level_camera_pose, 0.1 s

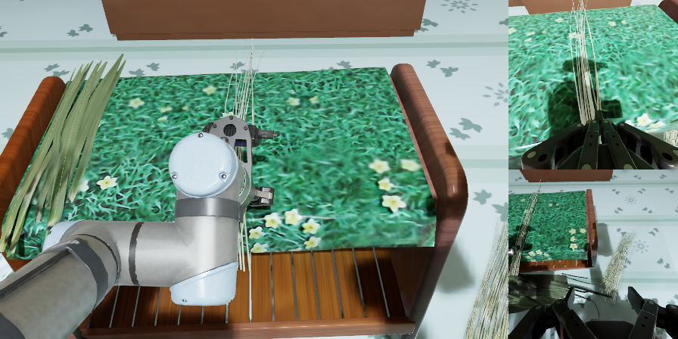R 323 418 375, 2 88 48, 100 1 -5, 87. L -53 637 581, 8 82 57, 99 1 -15, 2. Camera 662, -3 70 72, 100 5 0
R581604344502588548600501495087 L487659395508582557599501485002

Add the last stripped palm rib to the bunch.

R581604344502588548600501495088 L487659396508582557599501485042
